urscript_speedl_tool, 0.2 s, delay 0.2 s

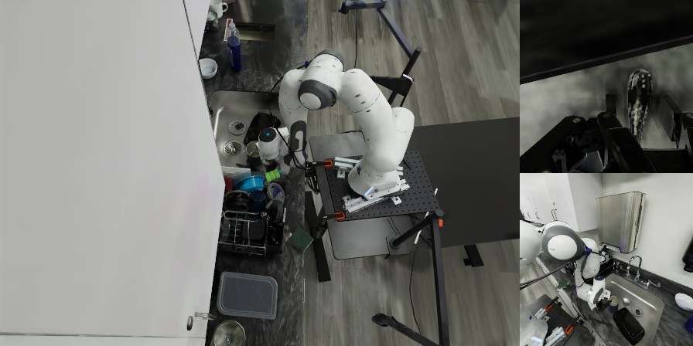R 58 1475 729, 8 100 -3, -32 0 -95, 41. Camera 1489, 0 89 45, 100 0 0

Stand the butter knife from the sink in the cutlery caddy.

speedl(in_tool([0.004, 0.004, -0.012, -0.01, -0.01, -0.02]), a=5)
rq_move(254)
